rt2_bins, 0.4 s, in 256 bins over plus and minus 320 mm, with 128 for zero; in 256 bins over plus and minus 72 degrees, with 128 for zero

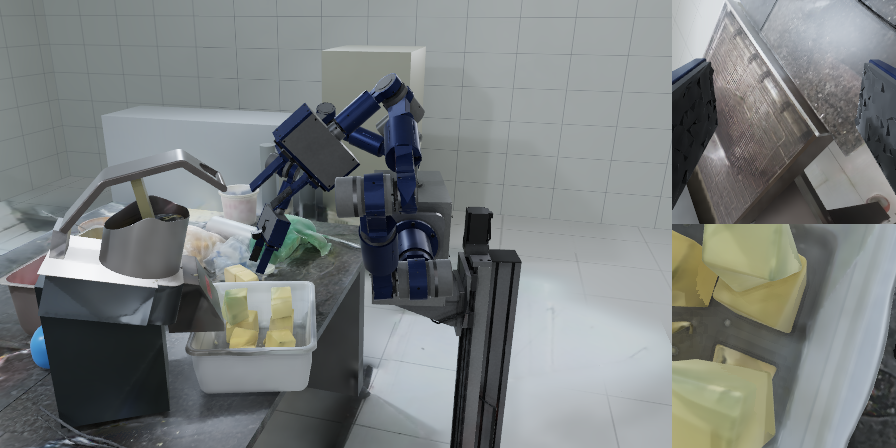R 496 -214 250, 38 15 -91, 40 -92 1, 85. L 352 357 651, 74 12 -66, -57 -38 -72, 52. Base. Head -24 42. Camera 151 1433 985, 6 -94 -34, -100 -6 0

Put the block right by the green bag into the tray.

0 105 110 148 127 128 128 4 128 128 128 128 128 128 100 128 128 128 128 128
